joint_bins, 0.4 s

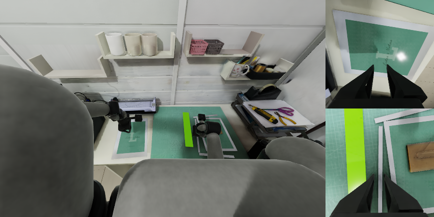R joints 26 0 -2 -131 -4 79 5, 440 -189 27, 45 -6 -89, -12 -99 0, 24. L joints -55 57 -81 -92 16 32 -38, 432 279 66, 2 -8 -100, -97 -26 0, 32. Torso joints 690. Base. Camera 64 59 646, 70 -1 -72, 0 -100 1

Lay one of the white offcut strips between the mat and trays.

131 123 128 133 107 122 112 67 128 128 128 128 128 128 128 90 128 128 128 128
